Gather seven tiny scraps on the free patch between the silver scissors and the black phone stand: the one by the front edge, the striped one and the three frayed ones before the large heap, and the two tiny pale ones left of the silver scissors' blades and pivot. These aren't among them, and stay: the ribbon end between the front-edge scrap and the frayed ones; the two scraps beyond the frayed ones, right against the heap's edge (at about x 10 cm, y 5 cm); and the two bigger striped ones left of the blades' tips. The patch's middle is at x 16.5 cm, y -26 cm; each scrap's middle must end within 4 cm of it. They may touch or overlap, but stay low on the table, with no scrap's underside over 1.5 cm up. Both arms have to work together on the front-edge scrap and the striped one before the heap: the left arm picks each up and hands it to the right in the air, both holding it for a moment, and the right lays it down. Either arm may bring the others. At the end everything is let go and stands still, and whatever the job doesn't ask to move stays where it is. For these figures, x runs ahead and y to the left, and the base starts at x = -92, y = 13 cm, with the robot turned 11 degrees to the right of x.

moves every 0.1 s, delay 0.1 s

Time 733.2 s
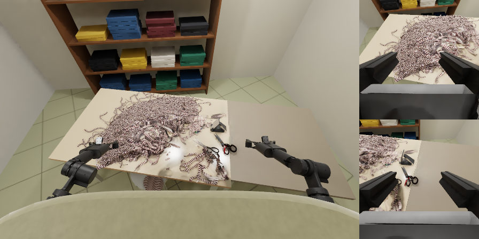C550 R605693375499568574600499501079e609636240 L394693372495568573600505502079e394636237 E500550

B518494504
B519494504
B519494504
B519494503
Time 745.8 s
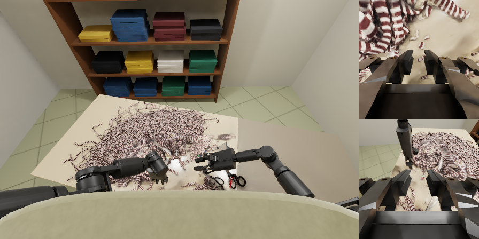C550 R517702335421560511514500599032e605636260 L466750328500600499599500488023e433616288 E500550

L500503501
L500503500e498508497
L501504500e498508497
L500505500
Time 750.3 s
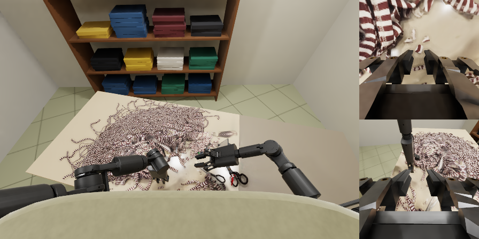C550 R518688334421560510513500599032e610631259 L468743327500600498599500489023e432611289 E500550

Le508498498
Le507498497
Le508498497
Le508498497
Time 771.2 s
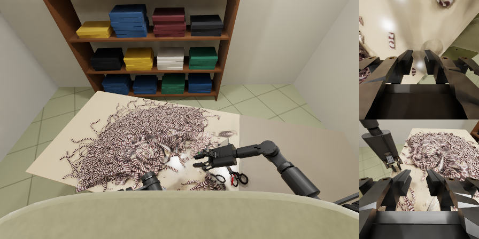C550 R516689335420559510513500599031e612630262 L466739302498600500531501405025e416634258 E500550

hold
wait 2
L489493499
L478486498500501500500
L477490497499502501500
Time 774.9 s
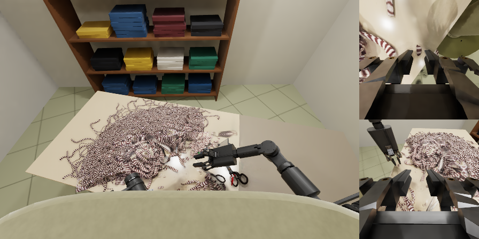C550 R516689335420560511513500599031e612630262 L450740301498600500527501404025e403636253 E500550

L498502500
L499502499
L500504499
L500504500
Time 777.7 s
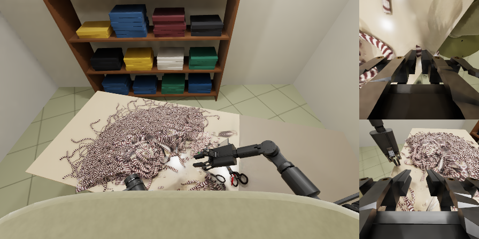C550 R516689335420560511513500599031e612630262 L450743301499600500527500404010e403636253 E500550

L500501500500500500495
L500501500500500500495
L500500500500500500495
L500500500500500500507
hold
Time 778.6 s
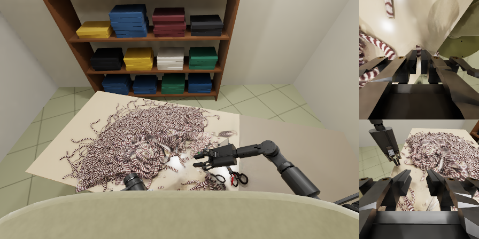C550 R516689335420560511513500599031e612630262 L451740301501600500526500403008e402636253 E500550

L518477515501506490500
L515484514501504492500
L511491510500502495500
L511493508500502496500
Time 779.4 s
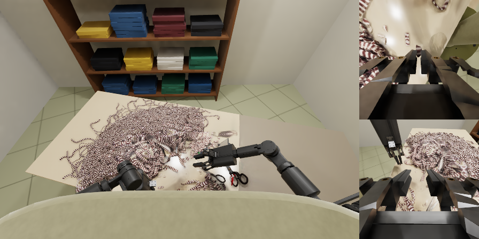C550 R516689335420560511513500599031e612630262 L460730309517598500516497401008e398635257 E500550

L509495508500502496500
L509494508500502496500
L510494508500502496500
L510494509500502496500
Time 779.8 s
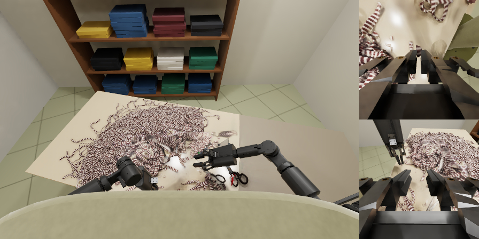C550 R516689335420560511513500599031e612630262 L464727313523597500512497401008e398634260 E500550

L509494508500502496500
L509494508501502496500
L510494508501502496500
L510494508500502496500
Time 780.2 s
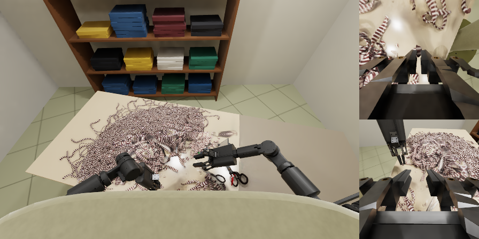C550 R516689335420560511513500599031e612630262 L468725316529596500509497400008e398633263 E500550

L509495507500502497500
L509495508500502497500
L510494508500502496500
L511493509500502495500
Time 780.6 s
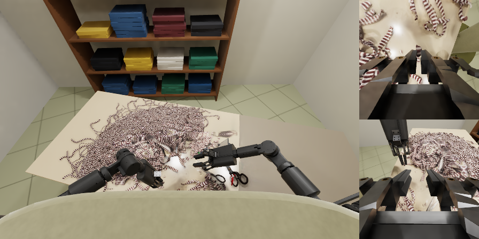C550 R516689335420560511513500599031e612630262 L471722319533594499505497400008e399632266 E500550

L510494508500502496500
L509494508501502496500
L509494508501502496500
L510494508500502496500
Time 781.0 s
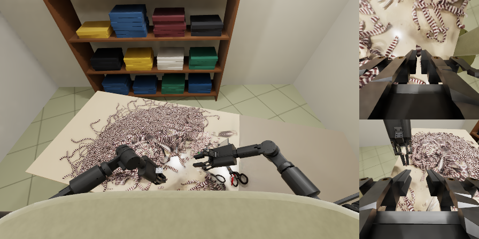C550 R516689335420560511513500599031e612630262 L475720322539592498502497400008e399630269 E500550

L509495508500502496500
L510494508500502496500
L510494508500502496500
L511493508500502496500
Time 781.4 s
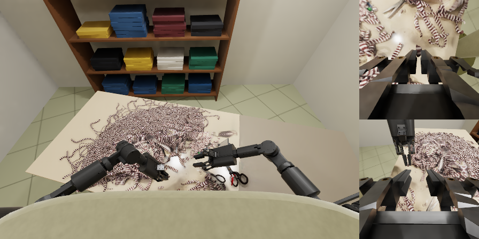C550 R516689335420560511513500599031e612630262 L479717326544590497498497400008e400629272 E500550

L509494508500502497500
L509494508501502496500
L510494508501502496500
L510494508500502496500
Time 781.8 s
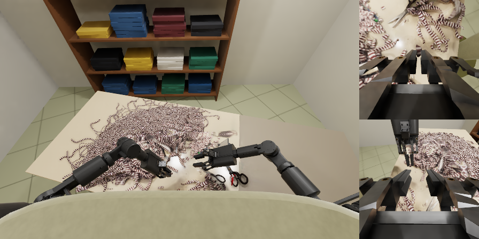C550 R516689335420560511513500599031e612630262 L483715329549587496495498400008e401627275 E500550

L509494508500502496500
L505497504
L505497504500501498500
L506497505500502498500
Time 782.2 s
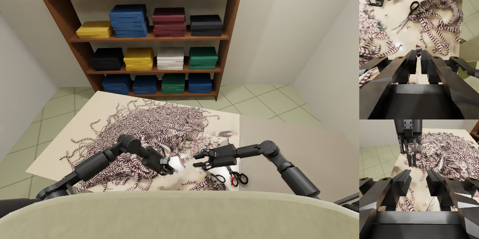C550 R516689335420560511513500599031e612630262 L486713331552585495492498400008e403625278 E500550

L506496505500501498500
L506496505500501498500
L505497504500501498500e498495508
L505497504500501498500e497495508
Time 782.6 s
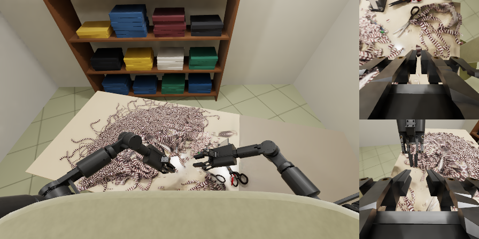C550 R516689335420560511513500599031e612630262 L489711333555583494490499400008e404624281 E500550

L505497504500501498500
L503498503
L502499502500501499500
L503499502
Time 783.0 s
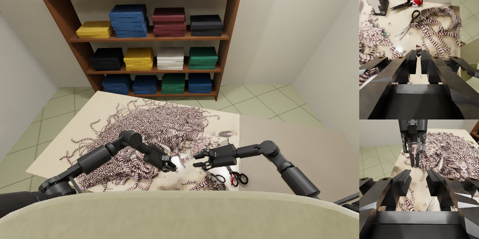C550 R516689335420560511513500599031e612630262 L489710334556582493489499401008e404622283 E500550

L503498503500500498500
L503498503
L503498502500501499500
L504498502
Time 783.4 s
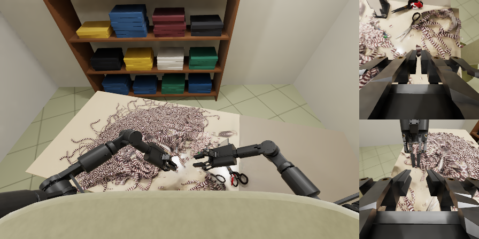C550 R516689335420560511513500599031e612630262 L490710335558581493489499401008e405621284 E500550

L504498502500500499500
L503498502501500498500e497497505
L502499503e497496506
L502499503500501499500
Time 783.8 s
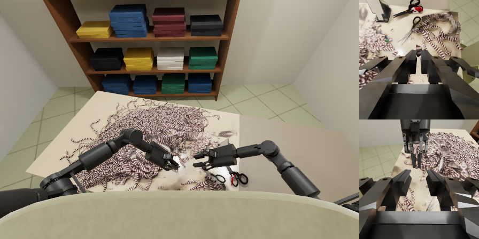C550 R516689335420560511513500599031e612630262 L493708336560580493488500401008e405620285 E500550

L503498503
L503499501
hold
hold
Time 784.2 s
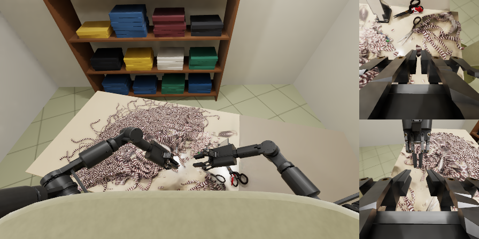C550 R516689335420560511513500599031e612630262 L493708337560580492487500401008e405619287 E500550

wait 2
R495504502e495500503
R483513506e485500507
R471522508e474499511
R464525505e469498513
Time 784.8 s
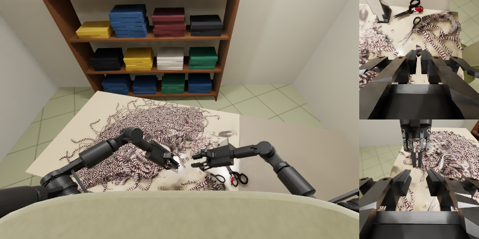C550 R512693337421560511514501599031e608630263 L493708337560580492487500401008e405619287 E500550

R465523501e472497511
R476516499e481497508
R490506500e492499504
R498501500
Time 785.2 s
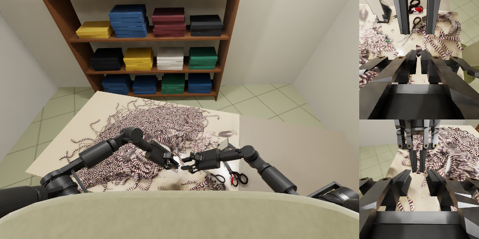C550 R500702336421560510513501599031e598629267 L493708337560580492487500401008e405619287 E500550

hold
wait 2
R499502500500499499500
R498503501
R497503501
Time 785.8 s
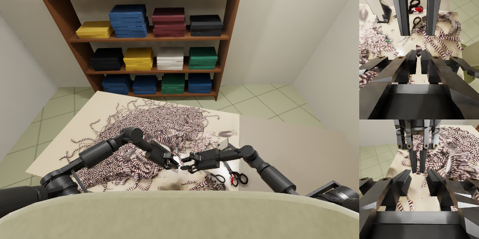C550 R500702337421560510513501599031e598629268 L493708337560580492487500401008e405619287 E500550

R497503500
R497504500
R498503500
R498502500
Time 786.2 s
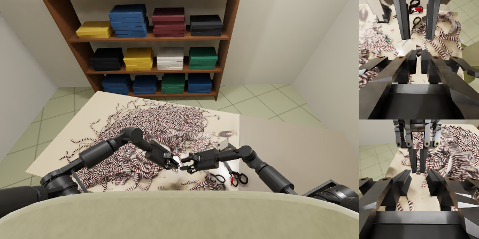C550 R499703337421560509512501599031e596628268 L493708337560580492487500401008e405619287 E500550

R497502500
R496503500
R496503501
R497503501
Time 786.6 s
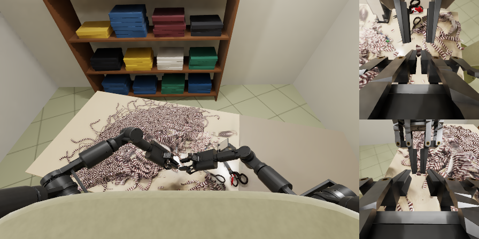C550 R498704337421560509512501599031e595628269 L493708337560580492487500401008e405619287 E500550

hold
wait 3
R499501500
R497502500
R496503500
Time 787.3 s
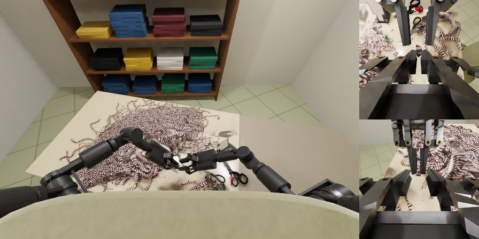C550 R497705337421560509512501599031e594628269 L493708337560580492487500401008e405619287 E500550

R496503500
R498502500
R499501500500500500495
R500500500500500500495
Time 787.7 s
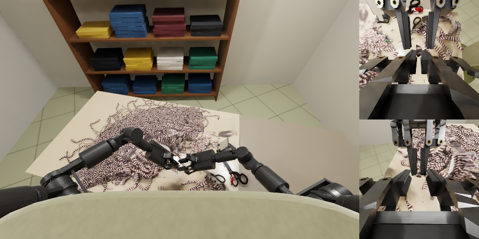C550 R496706337421560509512501599031e593628270 L493708337560580492487500401008e405619287 E500550

R500500500500500500494
R500501500500500500494
R500501500500500500495
R500500500500500500494
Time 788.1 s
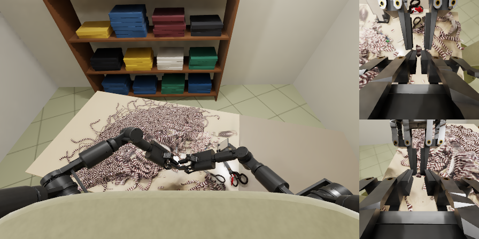C550 R496706337421560509512501599021e593628270 L493708337560580492487500401008e405619287 E500550

R500501500500500500494
R500501500500500500495
R500500500500500500494
R500500500500500500495
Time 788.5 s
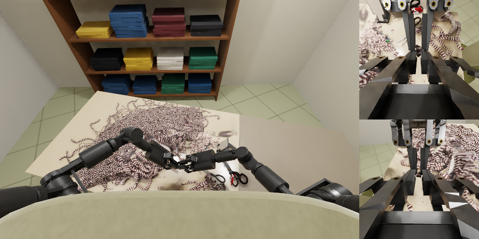C550 R496706337421560509512501599013e593628270 L493708337560580492487500401008e405619287 E500550

R500501500500500500495
R500501500500500500495
R500500500500500500495
R500500500500500500495
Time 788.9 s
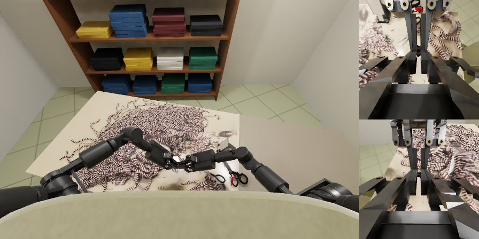C550 R496706337421560509512501599007e593628270 L493708337560580492487500401008e405619287 E500550

R500501500500500500495
R500501500500500500495
hold
R500500500500500500507
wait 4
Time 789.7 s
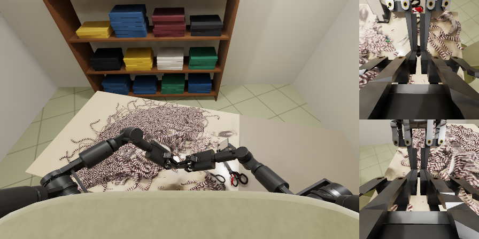C550 R496706337421560509512501599005e593628270 L493708337560580492487500401008e405619287 E500550

hold
L500500500500500499515
L499500500500500499515
L500500500500500500512
hold
